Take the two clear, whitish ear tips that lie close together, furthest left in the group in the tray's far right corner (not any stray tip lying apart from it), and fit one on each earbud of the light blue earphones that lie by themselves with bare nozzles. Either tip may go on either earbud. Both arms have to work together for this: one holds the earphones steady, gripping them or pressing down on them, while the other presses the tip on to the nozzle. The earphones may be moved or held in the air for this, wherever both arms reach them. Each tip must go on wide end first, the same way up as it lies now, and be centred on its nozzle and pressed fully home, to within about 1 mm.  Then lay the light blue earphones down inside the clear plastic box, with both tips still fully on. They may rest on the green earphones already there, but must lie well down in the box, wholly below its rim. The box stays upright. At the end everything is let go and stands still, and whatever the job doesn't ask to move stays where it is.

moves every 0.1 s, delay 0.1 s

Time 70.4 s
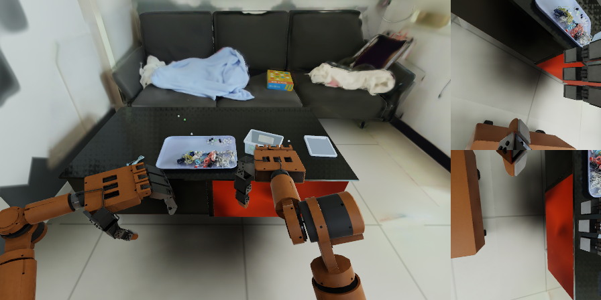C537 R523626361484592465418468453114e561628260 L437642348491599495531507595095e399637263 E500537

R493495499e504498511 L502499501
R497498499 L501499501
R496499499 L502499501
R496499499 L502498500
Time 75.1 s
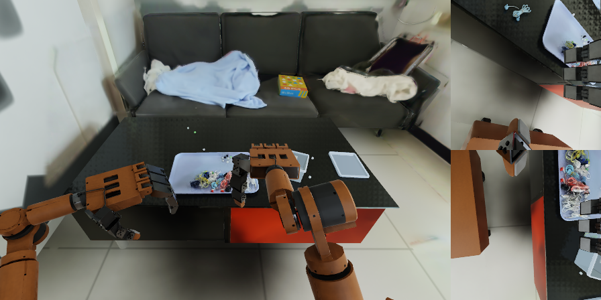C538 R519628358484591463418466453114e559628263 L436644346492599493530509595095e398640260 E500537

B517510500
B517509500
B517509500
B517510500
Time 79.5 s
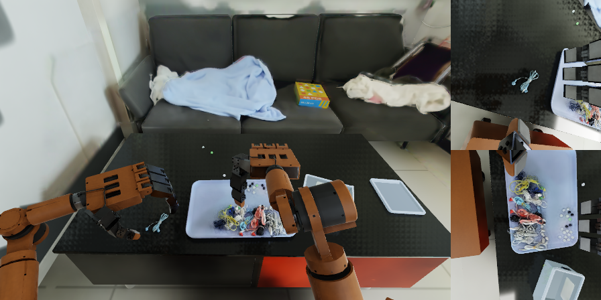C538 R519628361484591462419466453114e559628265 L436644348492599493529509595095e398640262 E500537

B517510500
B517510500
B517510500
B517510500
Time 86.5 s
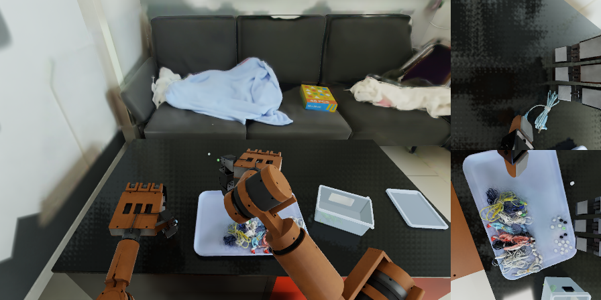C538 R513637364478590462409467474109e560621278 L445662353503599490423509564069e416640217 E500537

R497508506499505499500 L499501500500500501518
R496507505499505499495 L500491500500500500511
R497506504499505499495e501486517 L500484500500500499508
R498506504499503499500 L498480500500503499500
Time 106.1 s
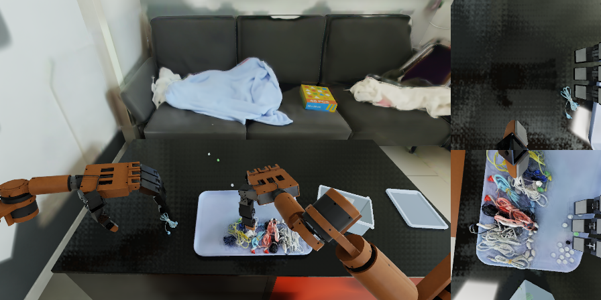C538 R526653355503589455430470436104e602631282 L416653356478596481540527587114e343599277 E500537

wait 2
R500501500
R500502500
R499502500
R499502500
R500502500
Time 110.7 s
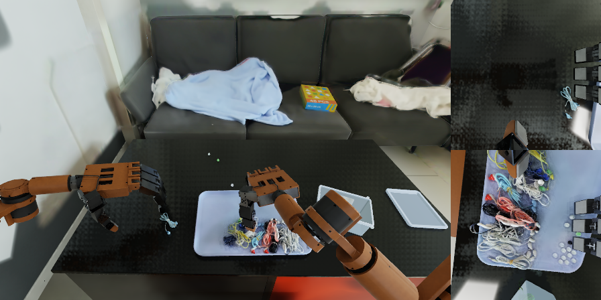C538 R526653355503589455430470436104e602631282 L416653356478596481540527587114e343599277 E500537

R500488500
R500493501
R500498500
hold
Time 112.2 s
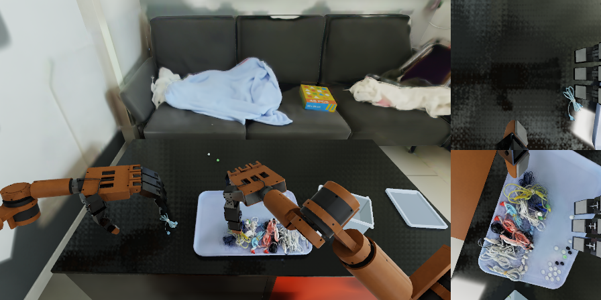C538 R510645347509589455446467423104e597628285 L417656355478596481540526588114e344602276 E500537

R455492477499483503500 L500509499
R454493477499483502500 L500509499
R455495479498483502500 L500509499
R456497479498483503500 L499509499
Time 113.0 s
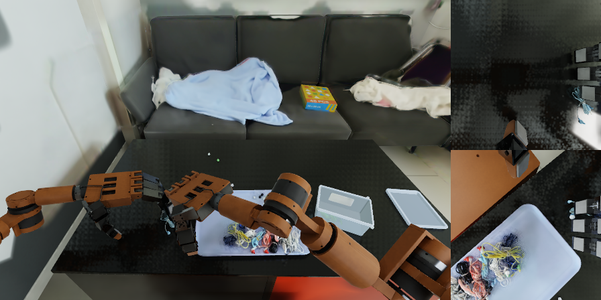C538 R475643332523589460487462408104e586622291 L416663355479596482541526588115e347607275 E500537

R492508506e491505492 L498506499
R495505503 L498504499
R498502502 L499503499
L500503499
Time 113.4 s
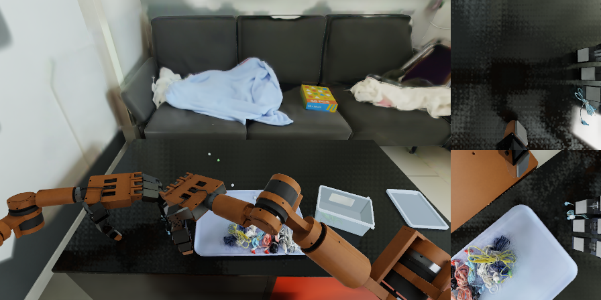C538 R473646334524588460489461408104e583622290 L416664355479596482541525588115e348607275 E500537

L499502499
L499502499
L499502499
L499502499
L500502499
L500502500
R499502501 L499502499
R497504501 L499502499
R496505502 L500502500
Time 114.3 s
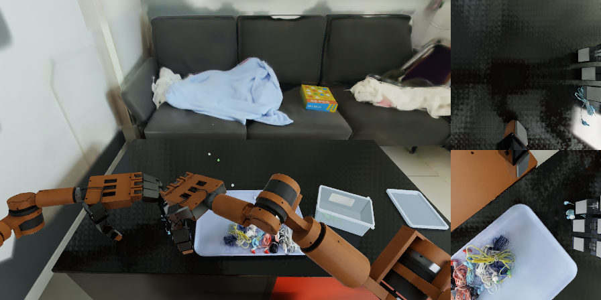C538 R472646334523588460489461408104e583622290 L416664355479596482541525588115e348607275 E500537

R495506502 L500502499
R497504502 L499502499
R498502501 L499502499
L499502499
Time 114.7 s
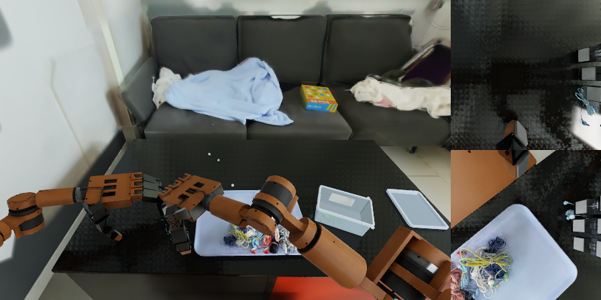C538 R471648335523588460489461409104e582622289 L416664355479596482541525588115e348607275 E500537

Re497502496 L499502499
Re497502496
hold
hold
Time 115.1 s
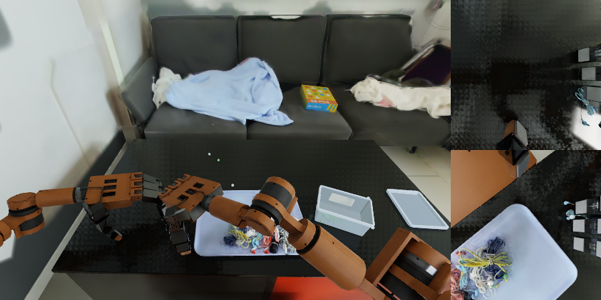C538 R470649335524588460489461408104e581623289 L416664355479596482541525588115e348607275 E500537

hold
L500502499
hold
R500501501 L499502499
R500501502 L499502499
R500501501
R499502501 L499502499
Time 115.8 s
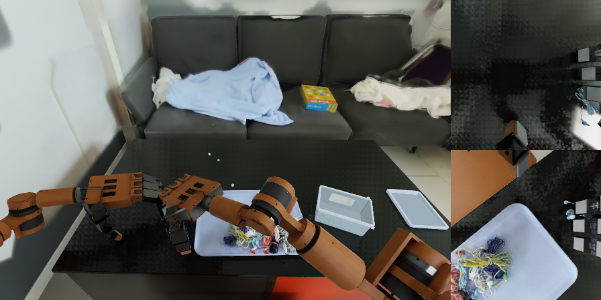C538 R471649336524588460489461408104e581623289 L416664355479596482541525588115e348608275 E500537

R499502501
R499501501
R500502501
R500503501
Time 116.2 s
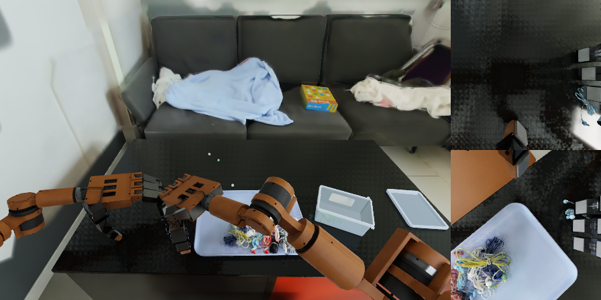C538 R470650336523589460489461408104e581623289 L416664355479596482541525588115e348608275 E500537

R500502500
R500502500
R500502500 L500502499
R500502500
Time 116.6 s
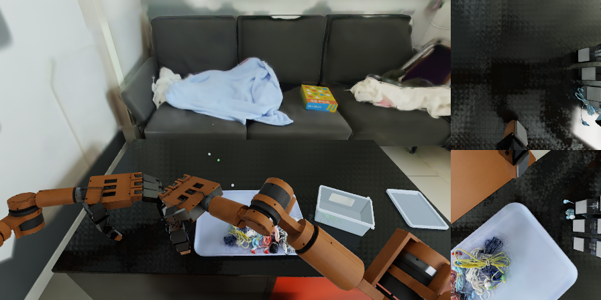C538 R470650336523589460489461408104e581623288 L416664355479596482541525588115e348608275 E500537

R500502500 L499502499
R500503500 L499502499
R500503500
R500502500
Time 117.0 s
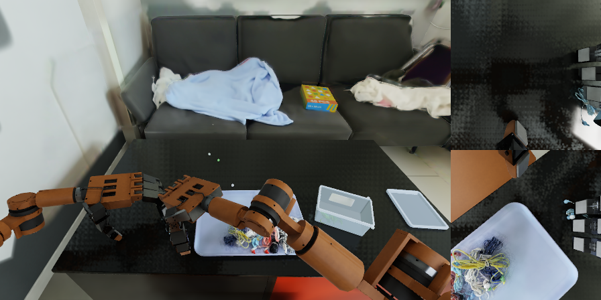C538 R470651336524589460489462408104e581623288 L416664355479596482541525588115e348608275 E500537

R500502500
R500502500
R500503501
R500503500
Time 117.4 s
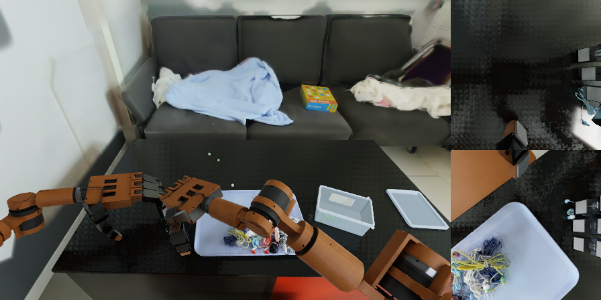C538 R470652336524589460489462408104e581624288 L416664355479596482541525588115e348608275 E500537

R500500500
R500500500
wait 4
R500501500
R500503500
R500500500
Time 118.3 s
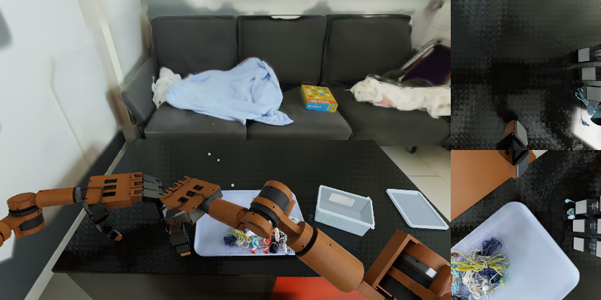C538 R470652336523589460489462408104e581624288 L416664355479596482541525588115e348608275 E500537

R500500500
hold
R501500500
R501499499
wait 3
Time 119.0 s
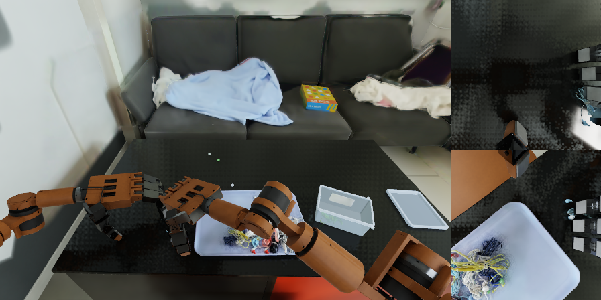C538 R470653336523589460489462408104e582624287 L416664355479596482541525588115e348608275 E500537

hold
R503500498500500500505
R505500496500500500505 L499502500
R506501496500500500507
R507501495500500500505 L499502499
R506500495 L499502499
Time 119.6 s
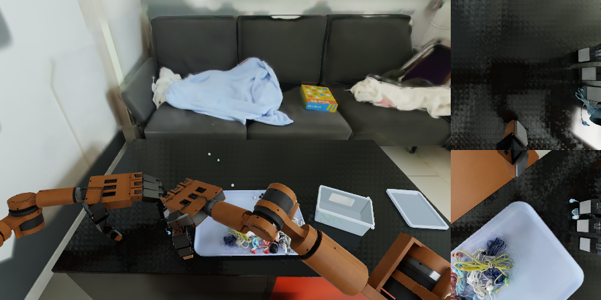C538 R472653334524589460489462408113e584625287 L416664355479596482541525588115e348608275 E500537

R505500496
R505500496
R505500495
R505499495
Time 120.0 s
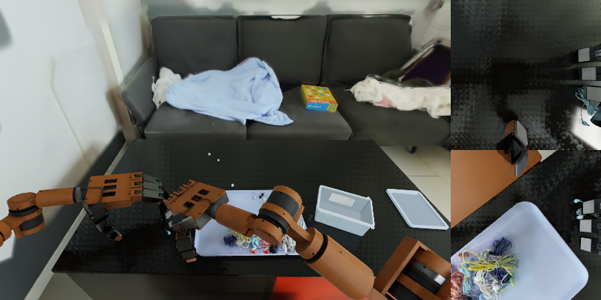C538 R474653333524589460489462408114e586626286 L416664355479596482541525588115e348608275 E500537

R506499495
R506497496 L500502499
R504495496
R501489499
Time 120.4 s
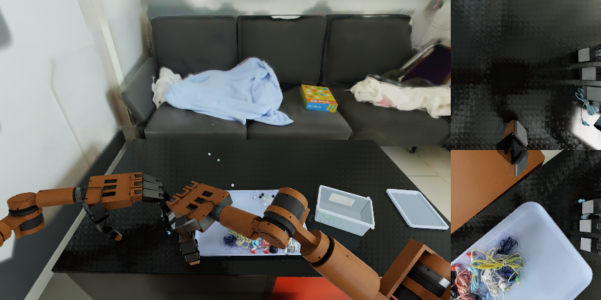C538 R477652331524589460489462408114e587627285 L416664355479596482541525588115e348608275 E500537

R499483501 L499502499
R496478504 L499502499
R493475505
R495485503
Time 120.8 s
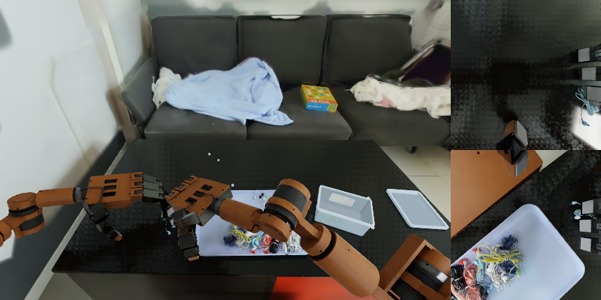C538 R476645331524588460489461408114e586625287 L416664355479596482541525588115e348608275 E500537

R499496501
hold
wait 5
R515497508501503499500
R530495516501506499500
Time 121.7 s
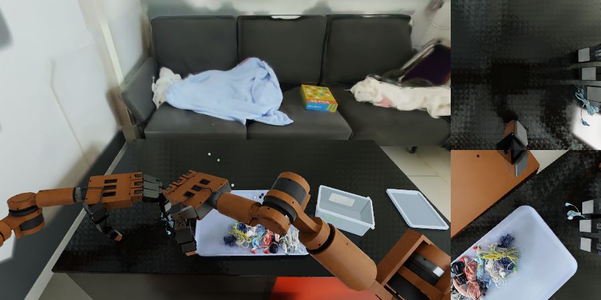C538 R475642332523589460489462408114e584623289 L416664355479596482541525588115e348608275 E500537

R541496522502507498500
R545497524502508497500
R546498525502509498495
R547499525502509498495
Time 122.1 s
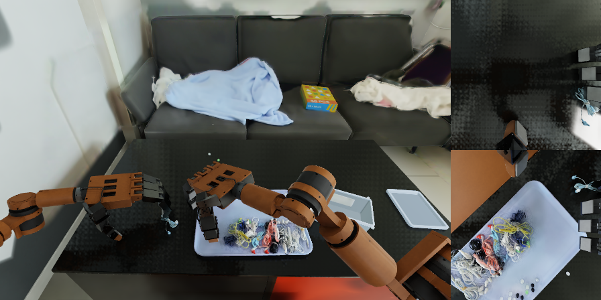C538 R493640341522589460478465409111e595624290 L416664355479596482541525588115e348608275 E500537

R548502525502509497500
R547503526502509497500
R547505525501508497500
R547506524501508497500
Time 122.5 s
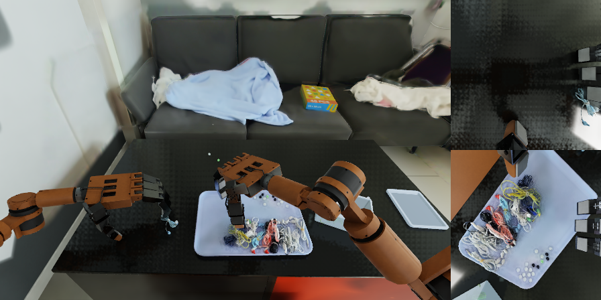C538 R513641352520589460464469412109e606625289 L416664355479596482541525588115e348608275 E500537

R541510522501508498494e519504491
R535513519501507498494e516505489
R521515511501504499500
R510516505
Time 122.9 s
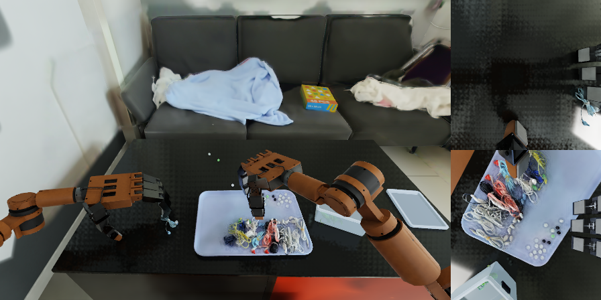C538 R530645361519589459454471416103e614626286 L416664355479596482541525588115e348608275 E500537

R504512502
R501507500
R500503500
hold
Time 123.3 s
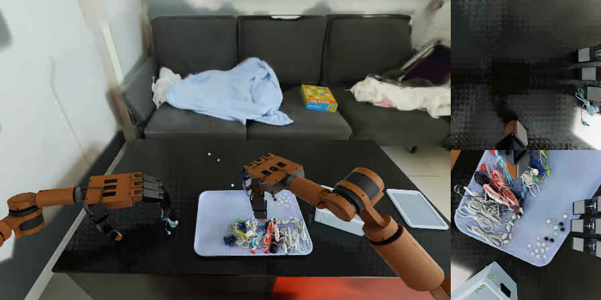C538 R531649362519590460454472416103e616627284 L416664355479596482541525588115e348608275 E500537

hold
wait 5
R500503500
R500506500
R500507500
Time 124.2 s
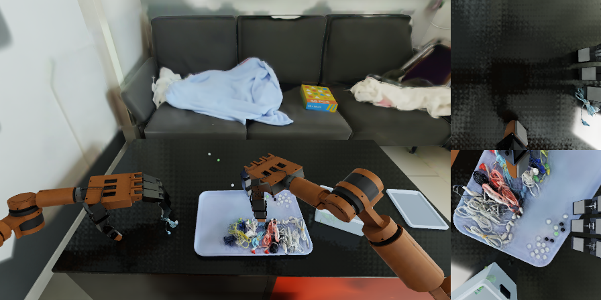C538 R531650362518590460454472416103e616627284 L416664355479596482541525588115e348608275 E500537

R500508500
R500506499
R500504499
hold
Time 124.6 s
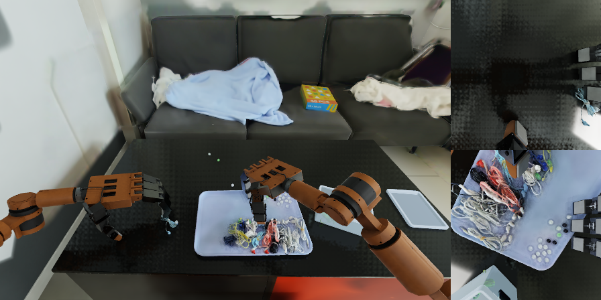C538 R531653362519590460454471416103e616628282 L416664355479596482541525588115e348608275 E500537

hold
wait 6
R500501501
hold
hold
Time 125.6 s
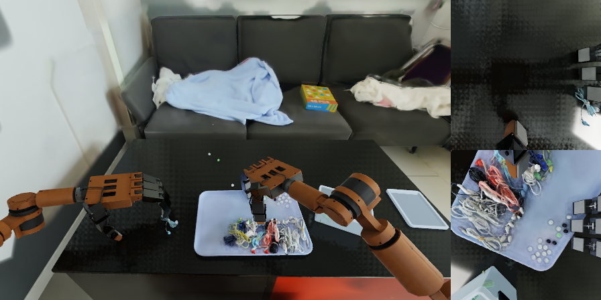C538 R531654362518590460454472416103e615629282 L416664355479596482541525588115e348608275 E500537

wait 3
R496499499500504499500
R492498498500509499500
R488499499501513498500
R485500500501516497500
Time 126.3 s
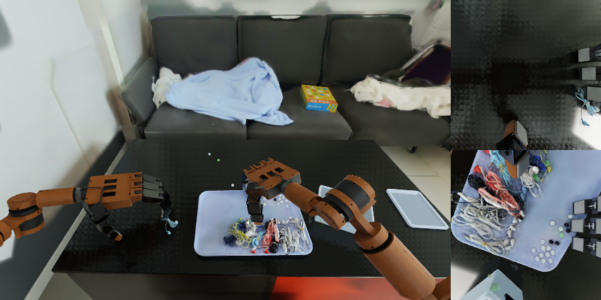C538 R530654361517589458448472419103e612630281 L416664355479596482541525588115e348608275 E500537

R488500500501512498500
R492500500501507499500
R496500500500503499500
hold
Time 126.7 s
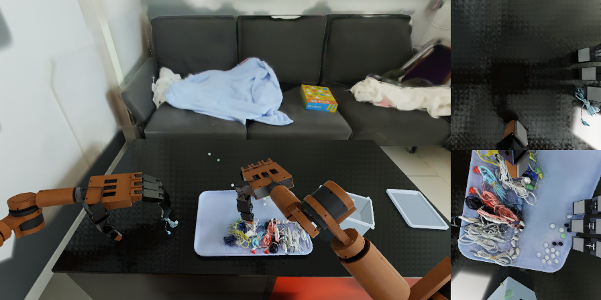C538 R525654362511590457434474429103e598632280 L416664355479596482541525588115e348608275 E500537

hold
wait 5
R500501501
R500502501
R499502500
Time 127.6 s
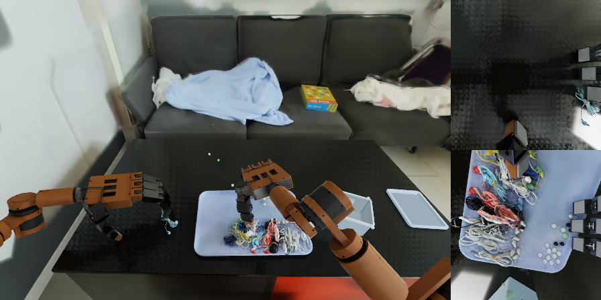C538 R525654361511589456433474430103e597632280 L416664355479596482541525588115e348608275 E500537

R499502501
R500500500
R500500500
hold
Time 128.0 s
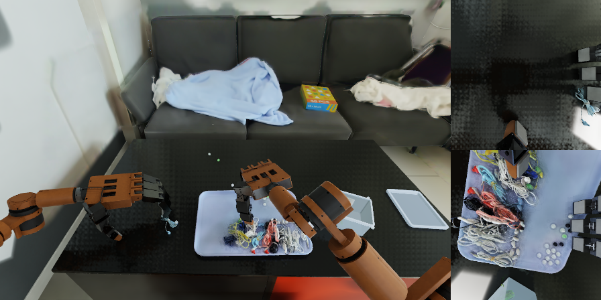C538 R524655362511589457433474430103e597632280 L416664355479596482541525588115e348608275 E500537

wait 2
R499500500
hold
R498500499
R498500499
R497499500
R498499500
R498500499
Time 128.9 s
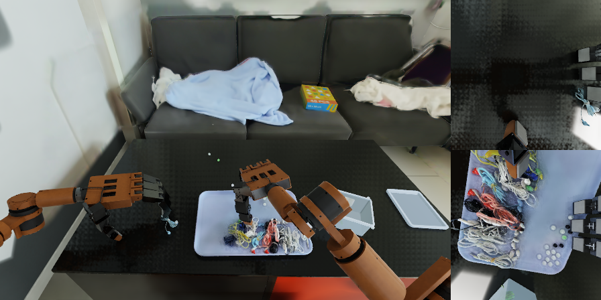C538 R523655361511589457433474430103e596632280 L416664355479596482541525588115e348608275 E500537

R497500499
R497500500
R498500500
R497500499
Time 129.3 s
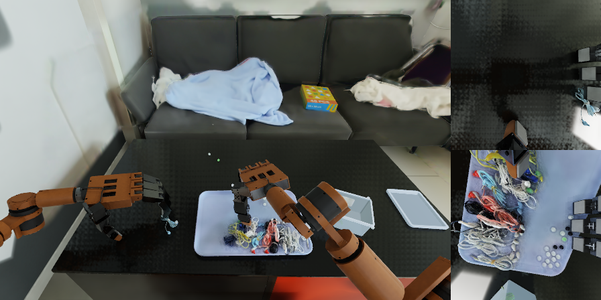C538 R522655361511589456434474430103e595632280 L416664355479596482541525588115e348608275 E500537

R497500499
R498499499
R498499500
R497500500
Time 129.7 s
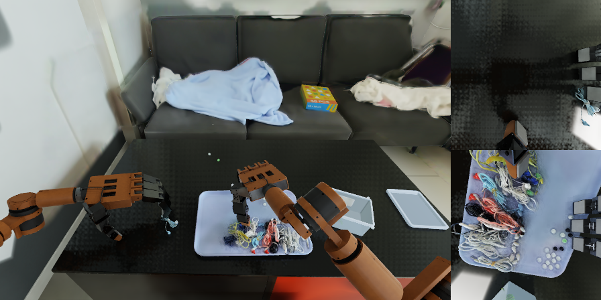C538 R521655361511589456434474430103e595631280 L416664355479596482541525588115e348608275 E500537

R497500499
R498500499
R498500500
R497499500
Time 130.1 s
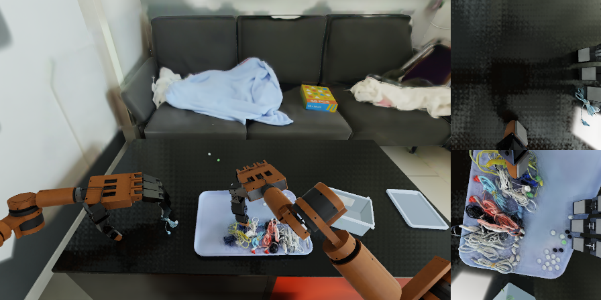C538 R521655360511589456434474430103e594631280 L416664355479596482541525588115e348608275 E500537

R497499500
R498500499
R498500499
hold
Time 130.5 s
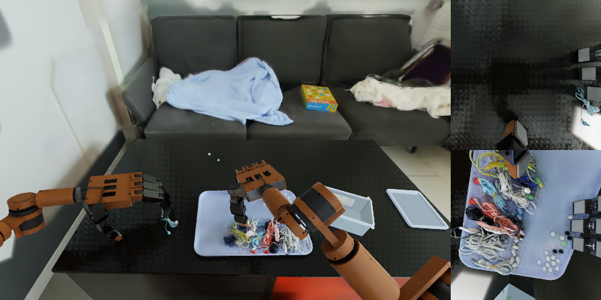C538 R520655360511589456434474430103e593631280 L416664355479596482541525588115e348608275 E500537

R498499500
hold
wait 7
R500500500500501502500
R499500501499503504500
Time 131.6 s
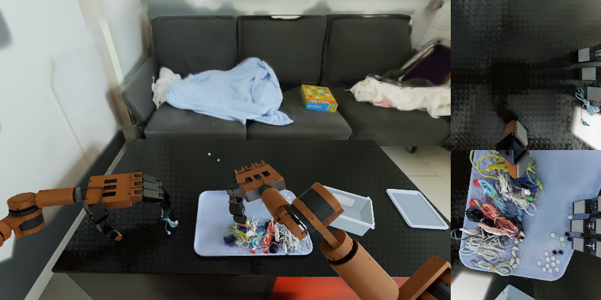C538 R519655360511589456434474430103e593631280 L416664355479596482541525588115e348608275 E500537

R499500501499503503500
R500501501500502502500
R500502500
R500503500
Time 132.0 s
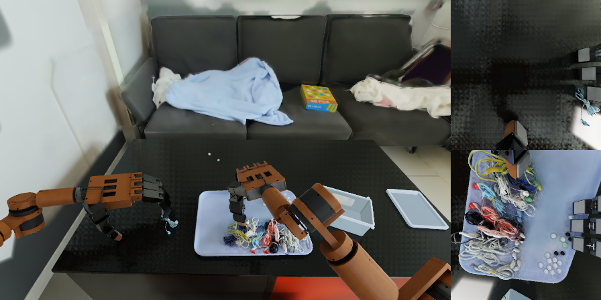C538 R519655360506589456432471432103e592632279 L416664355479596482541525588115e348608275 E500537

R500503500
R500500500
R500500500
hold
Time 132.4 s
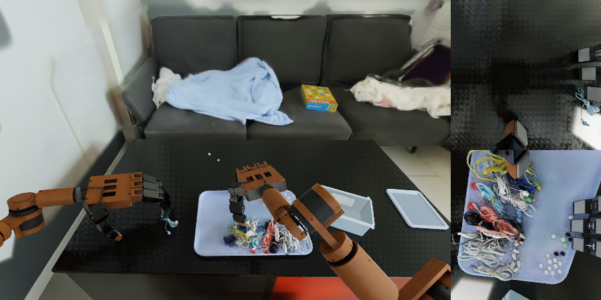C538 R519655361506590456432471432103e592632279 L416664355479596482541525588115e348608275 E500537

hold
R500497500
R500494500
R500490500
R500486500
R500487500
R500488500
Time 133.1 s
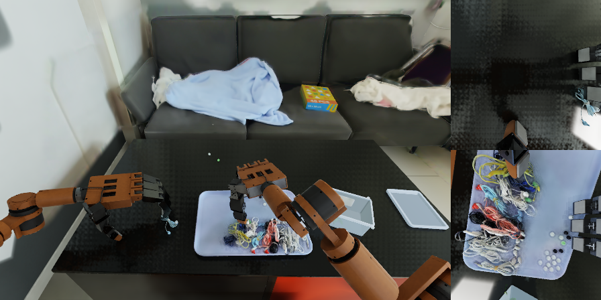C538 R519651360506589455432471433103e592631280 L416664355479596482541525588115e348608275 E500537

R500494500
hold
hold
hold
